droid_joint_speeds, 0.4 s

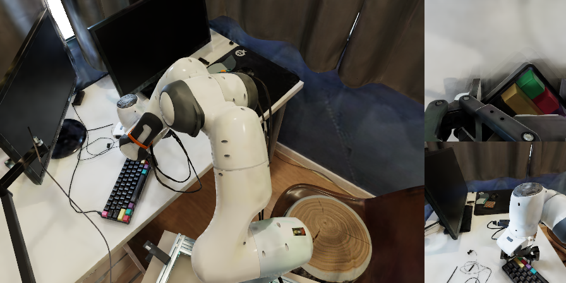R joints 33 42 23 -113 -33 149 -67, 494 -317 0, -2 1 -100, -84 55 2, 88. Camera 0 207 1044, 22 -55 -81, -93 -36 -1

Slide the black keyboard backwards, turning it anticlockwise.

[0.06, 0.05, 0.02, 0.08, -0.02, -0.03, -0.09, 0.00]
